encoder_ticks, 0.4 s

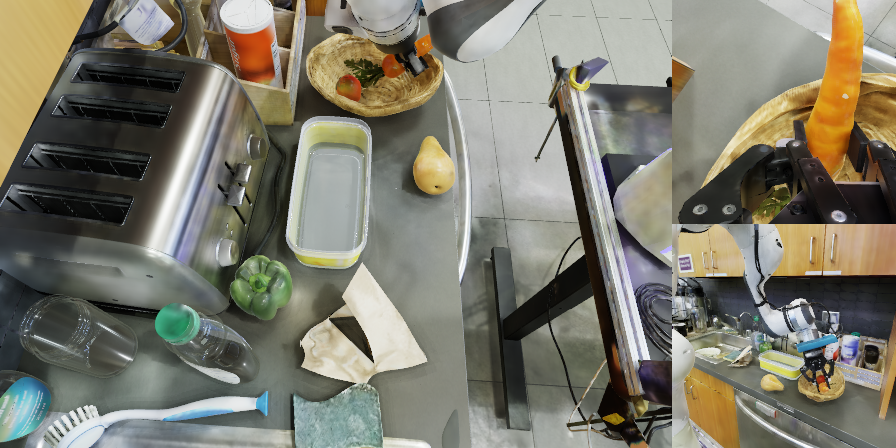R joints 0 12 -19 -136 -42 135 -19, 418 -240 68, -23 -48 -85, -58 77 -27, 34. Camera 497 376 607, 3 -46 -89, -100 -7 0
2053,2189,1837,503,1575,3580,1835,34

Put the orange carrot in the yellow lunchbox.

2055,2054,1859,498,1615,3452,1764,0
